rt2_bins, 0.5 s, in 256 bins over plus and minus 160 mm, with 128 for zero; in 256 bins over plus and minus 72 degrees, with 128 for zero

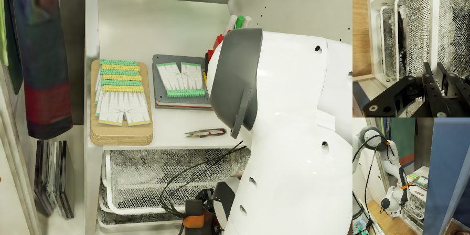R 349 -94 -67, 54 19 -82, 83 3 55, 14. Camera -10 184 885, 55 -22 -81, -9 -98 20

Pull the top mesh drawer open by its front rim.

0 128 127 128 128 128 128 159
